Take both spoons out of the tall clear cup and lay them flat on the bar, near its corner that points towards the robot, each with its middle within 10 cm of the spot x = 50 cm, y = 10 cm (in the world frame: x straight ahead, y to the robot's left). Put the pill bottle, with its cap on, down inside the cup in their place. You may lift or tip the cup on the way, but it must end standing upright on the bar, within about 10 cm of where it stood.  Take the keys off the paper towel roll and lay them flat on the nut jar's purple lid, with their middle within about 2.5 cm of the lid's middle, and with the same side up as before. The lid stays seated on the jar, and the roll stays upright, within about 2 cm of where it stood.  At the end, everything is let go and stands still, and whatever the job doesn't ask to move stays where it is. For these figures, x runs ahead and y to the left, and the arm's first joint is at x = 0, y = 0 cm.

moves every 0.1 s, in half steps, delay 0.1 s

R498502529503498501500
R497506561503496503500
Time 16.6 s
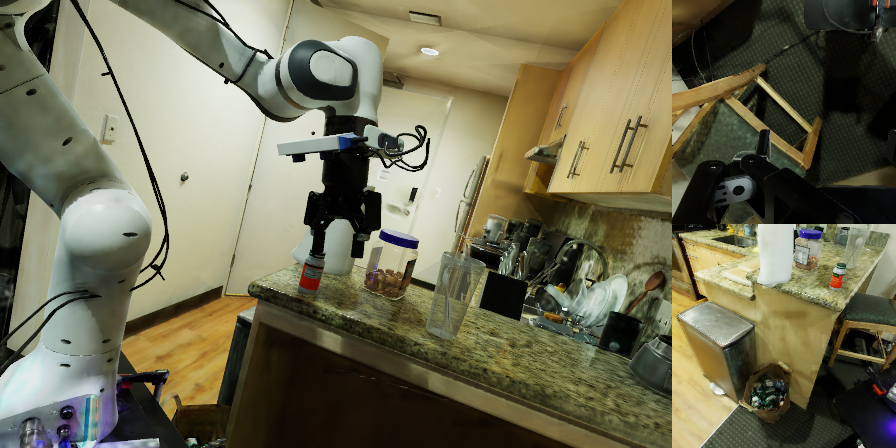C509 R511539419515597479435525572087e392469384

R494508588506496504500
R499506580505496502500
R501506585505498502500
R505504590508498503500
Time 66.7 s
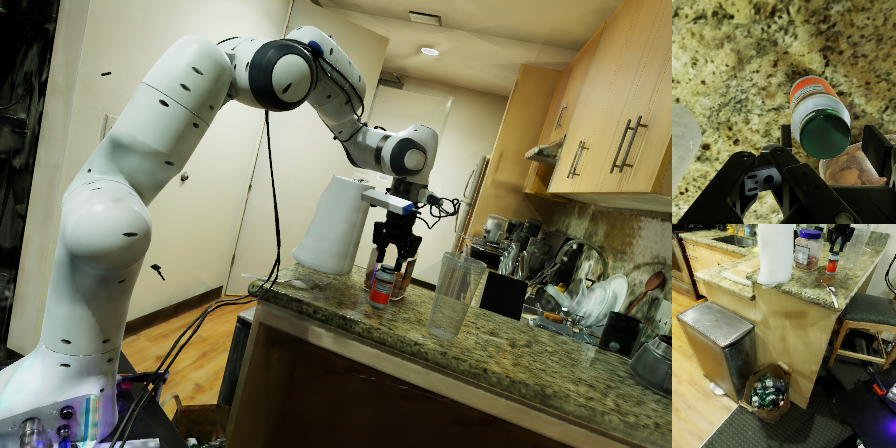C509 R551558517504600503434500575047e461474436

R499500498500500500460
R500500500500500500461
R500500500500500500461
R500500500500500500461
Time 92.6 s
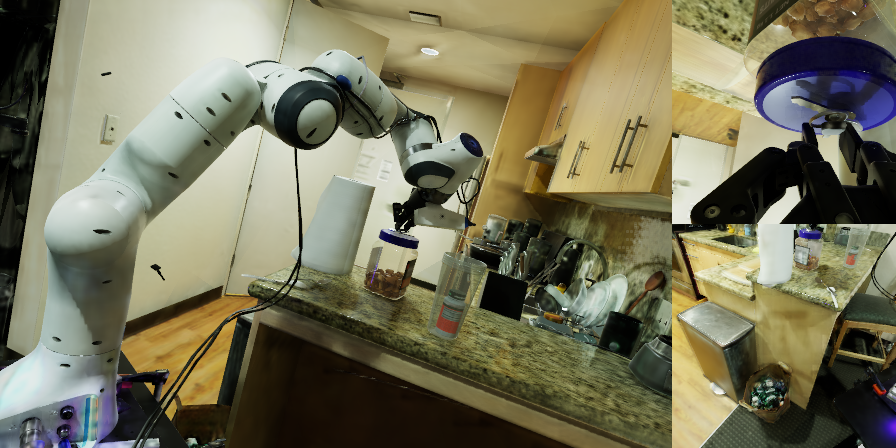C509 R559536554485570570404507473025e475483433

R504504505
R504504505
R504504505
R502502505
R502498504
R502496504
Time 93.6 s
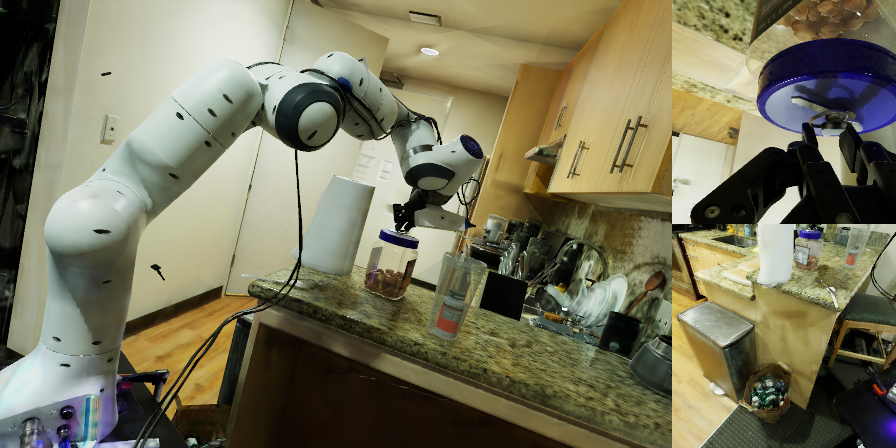C509 R559536554485569570404507473025e475483434

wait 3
R498506501
R498508501
R498508501500500500515
R497506499500500500515
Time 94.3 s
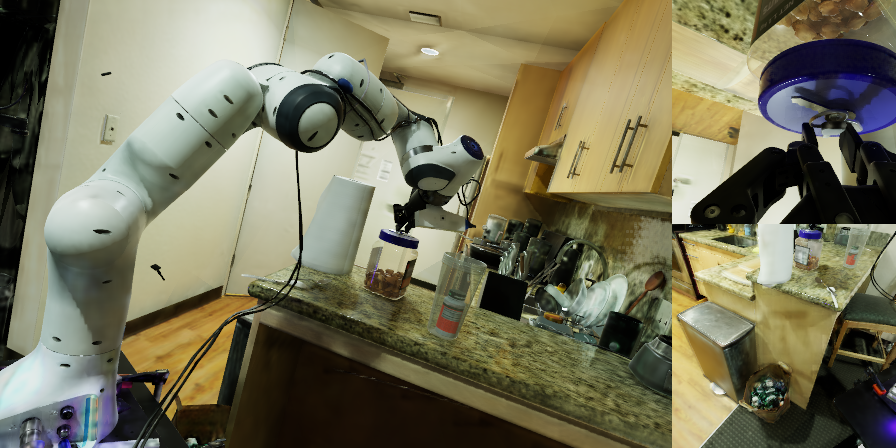C509 R560537555485569570404507473025e475483434

R497504499500500500515
R499504498500500500508
R499504498
hold
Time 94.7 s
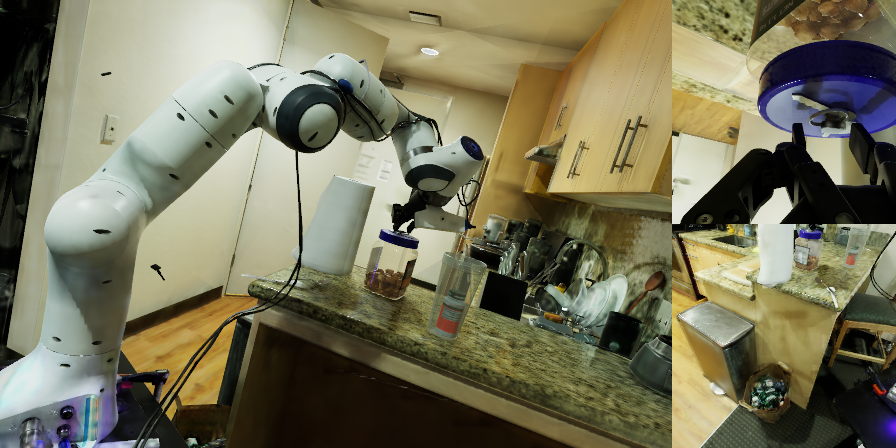C509 R559537555485569571404507473040e475483433

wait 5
R497476488500502500500
R495452478500504500500
R477438458500512500500
R458432440497518499500
R441438428496524500500
R423462423486532502540
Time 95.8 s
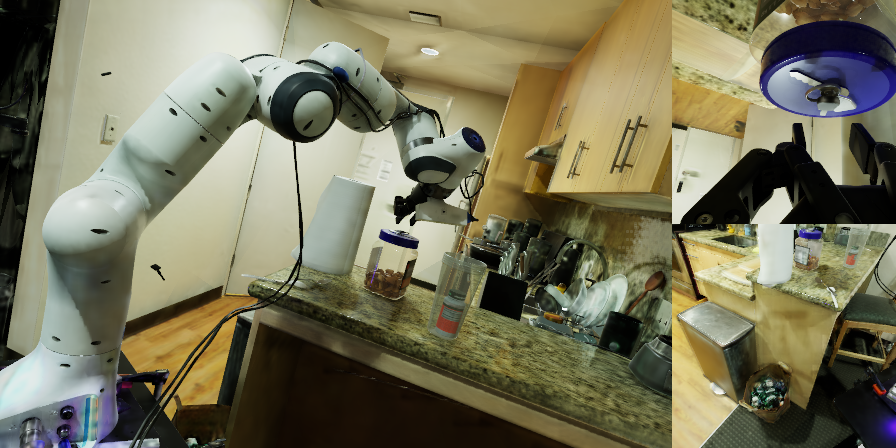C509 R559530552488567573403508476040e471479431

R409484420476538506540
R399510423465540509540
R396526424459542512534
R399538427455544512525
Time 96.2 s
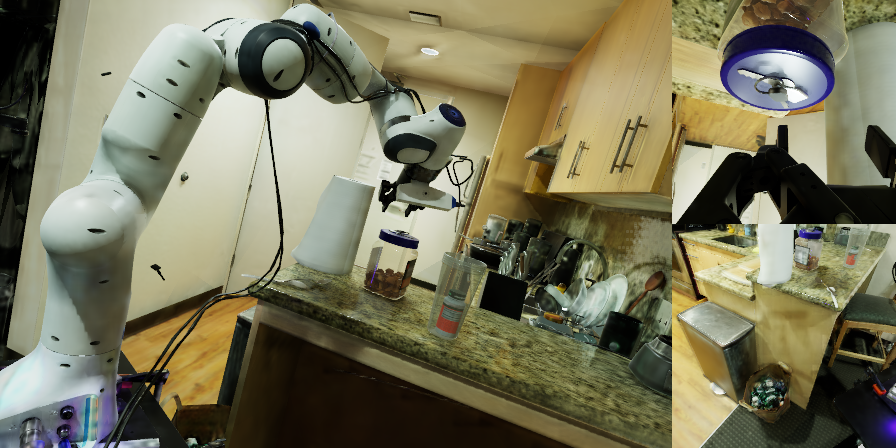C509 R546527543496574567400502492071e456468426

R403542432454544510516
R431532445465534505507
R436530446465534505500
R436530441465538505500
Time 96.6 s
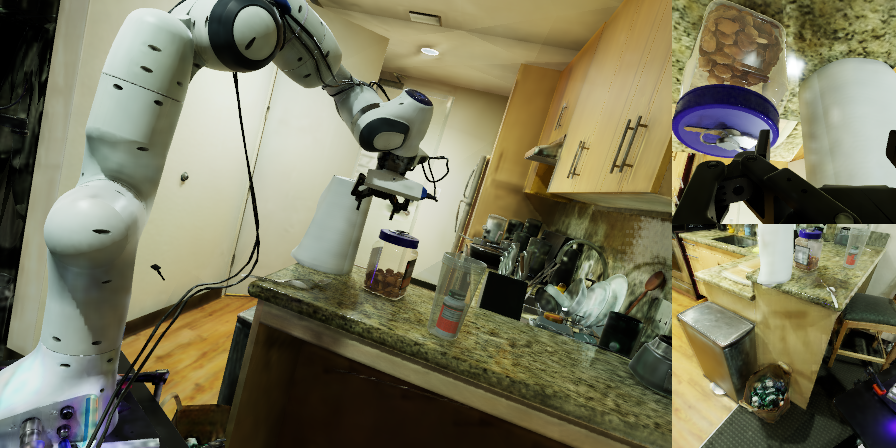C509 R534532538500585553400496507087e445464425

R451524450471532504500
R438524449468532506500
R429526444464534508500
R442520449468528506500
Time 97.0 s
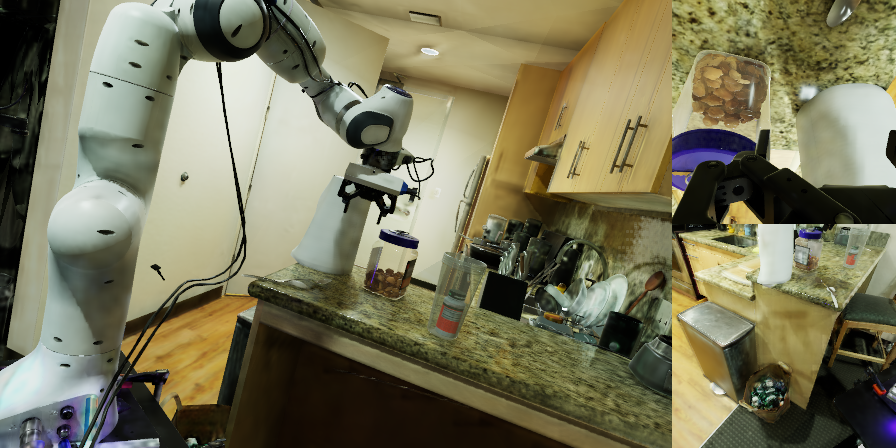C509 R527536534504591542402495520087e440462424

R435522448466530507500
R429524444464534508500
R443518451469530505500
R441518452469530505500
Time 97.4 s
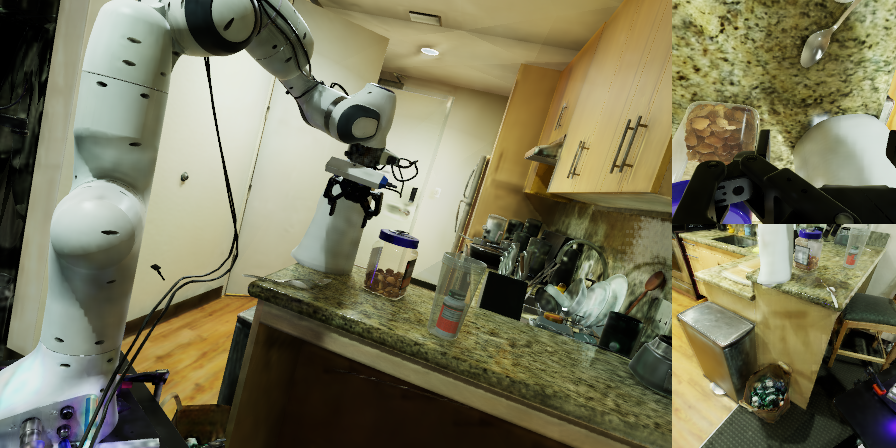C509 R516541529503596527406493534087e435462423

R443516451469530505500
R445516450468528506500
R460510459475522503500
R466506463478520499500
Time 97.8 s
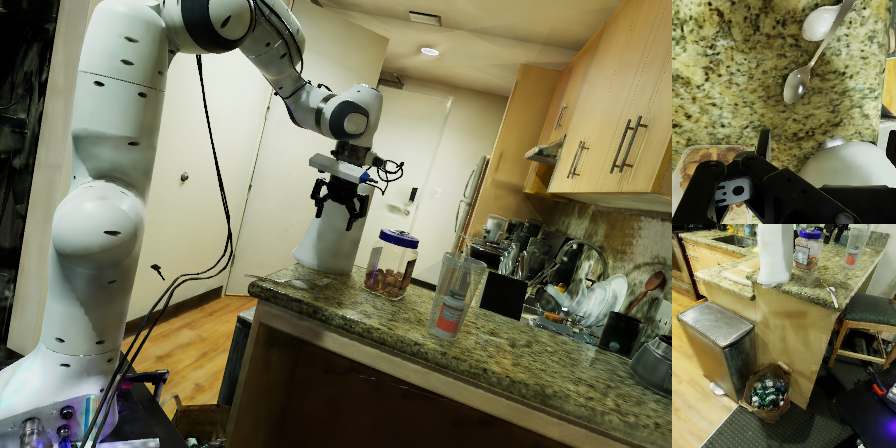C509 R509544525501599515411494544087e434461423

R473504464479520498500
R472504462479518498500
R474502466480518500500
R476500467482516499500
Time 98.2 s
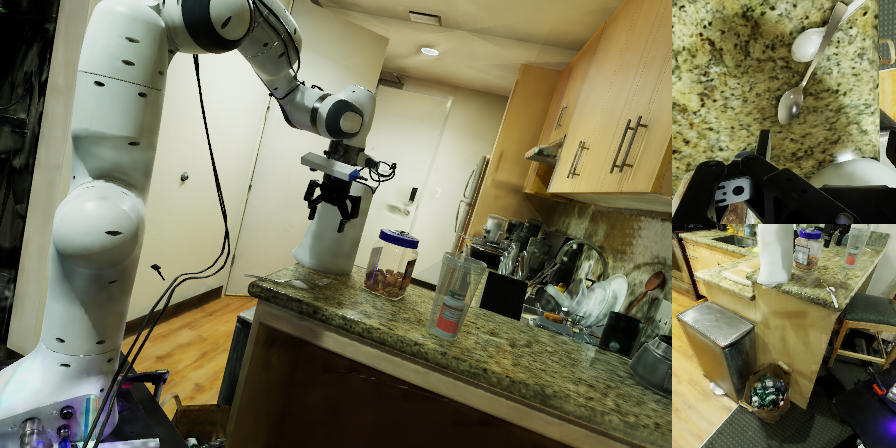C509 R505546523500600509413495550087e433461424

R480498470482514499500
R482498469483514497500
R482498471483514497500
R486496473485512496500
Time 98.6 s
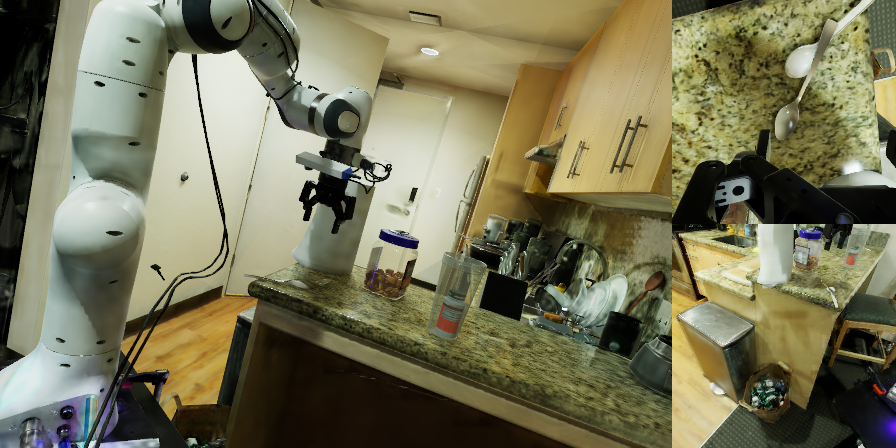C509 R502547522498600506415496553087e433461424

R491496475488510497500
R496494477489508496500
R499494478489508496500
R499492478491508495500
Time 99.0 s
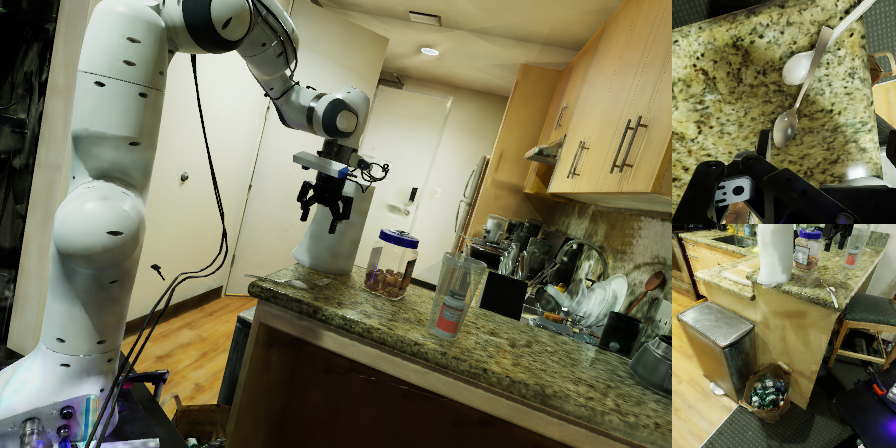C509 R501548521498600504416496554087e433461424

R500492480491508495500
R500492485493506494500
R500492489494504496500
R499494494
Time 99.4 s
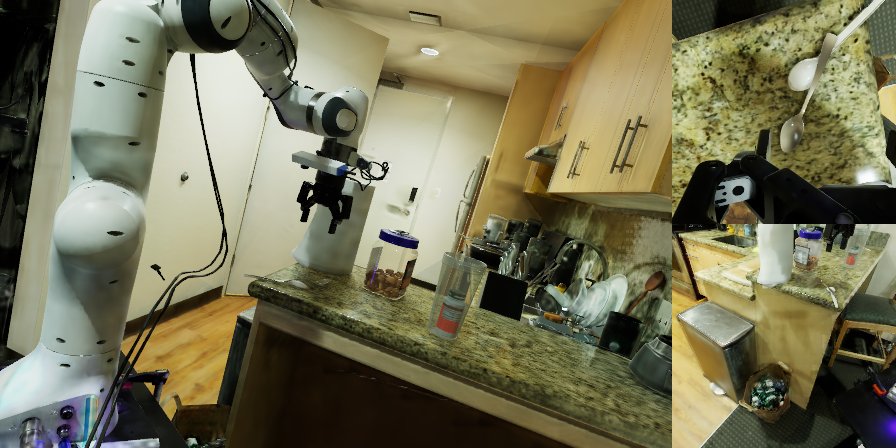C509 R501547519500600500418500557087e432461424

R499496498
hold
hold
hold
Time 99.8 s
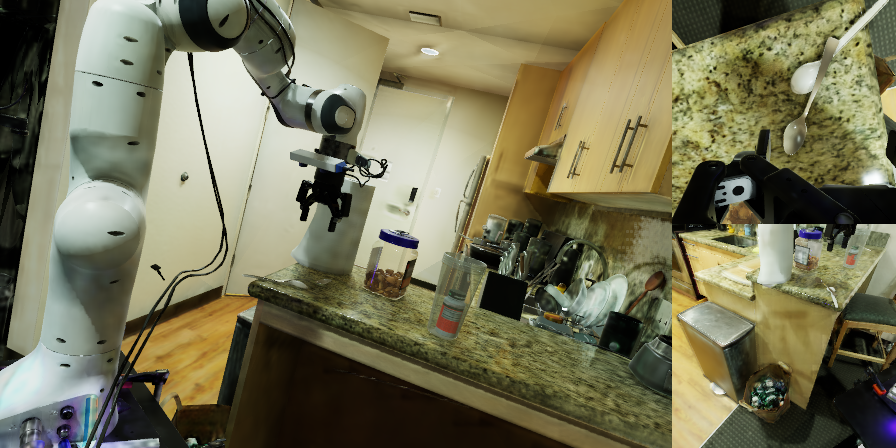C509 R500547519500600499418501558087e432461423

hold
R505530506501508502460
R509560509503516501460
R513584514503522501460
R515604519503526501460
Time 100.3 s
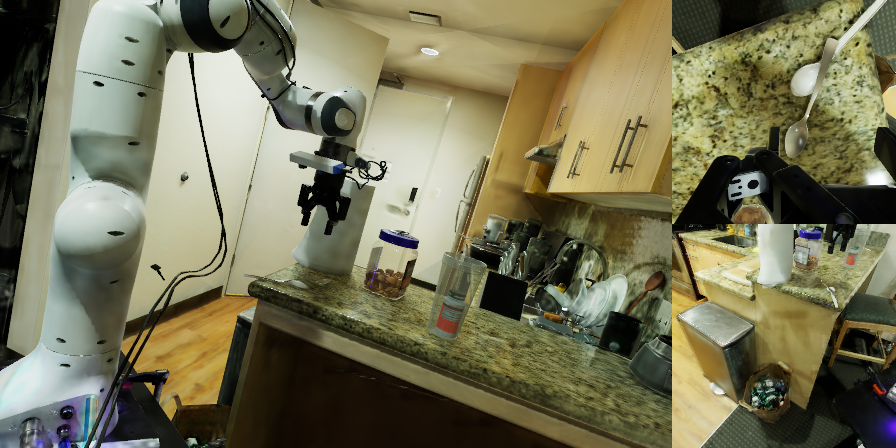C509 R501551518500600498422501562063e433462424

R517612523502528499460
R516610526504528498470
R514604527504526498479
R513592523506522499489
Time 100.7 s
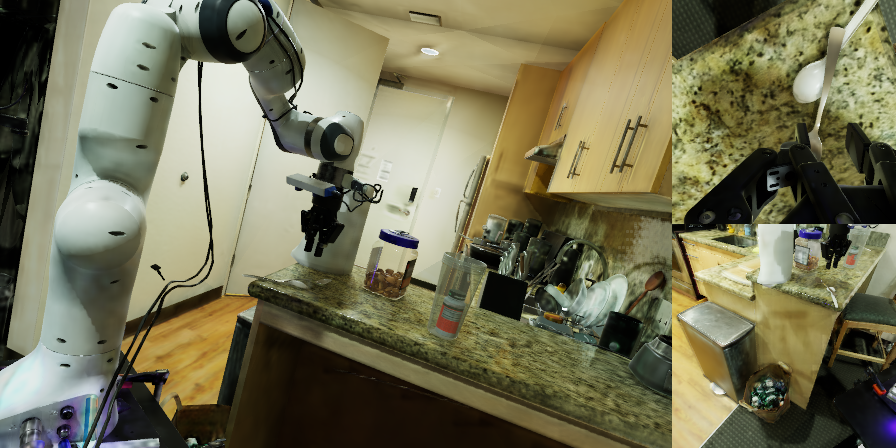C509 R502563520500600498430501571029e438463427

R512578521506520499500
R512564517505516498500
R511552515504514498500
R508544512504510498500
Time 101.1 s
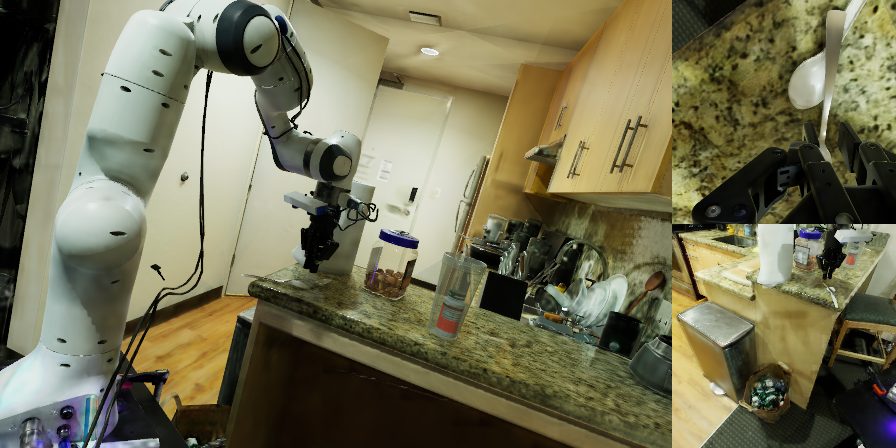C509 R503574521499600498437501578023e444465429

R506538513504506498500
R505534511
R504532509
R506532508
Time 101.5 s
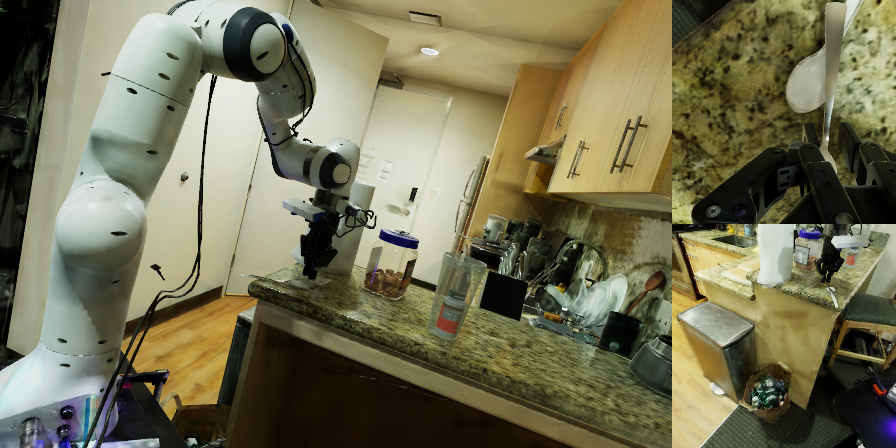C509 R503578522499600498439501580023e446466431

R505532506
R505528506
R505522506
R505518506
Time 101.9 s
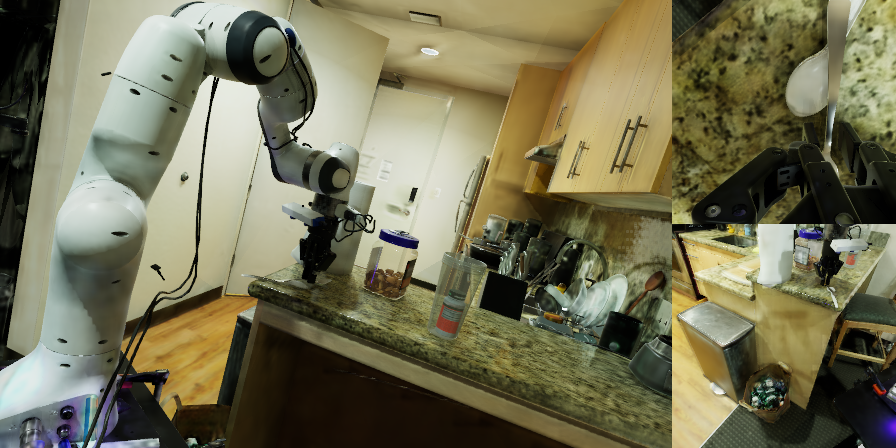C509 R504581522499600498440501580023e447466431

R505514506
R503512507
R502512505
R502508504
